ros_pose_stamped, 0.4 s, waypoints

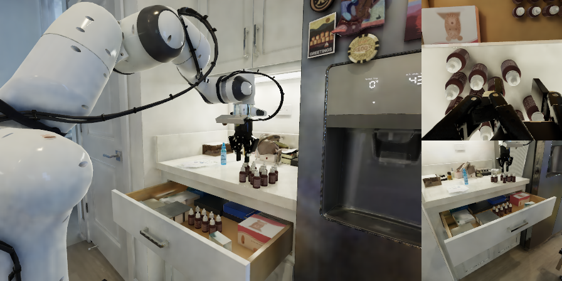R 687 -171 97, -1 0 -100, 43 90 -1, 39. Camera -183 -369 278, 93 36 -12, 36 -93 0
pose: {position: {x: 0.6872, y: -0.1712, z: 0.0972}, orientation: {x: -0.221, y: -0.975, z: 0.002, w: 0.007}}
gripper: {position: 0.0387}

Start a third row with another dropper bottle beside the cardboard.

pose: {position: {x: 0.6898, y: -0.1713, z: 0.0667}, orientation: {x: -0.221, y: -0.975, z: 0.002, w: 0.004}}
gripper: {position: 0.0385}
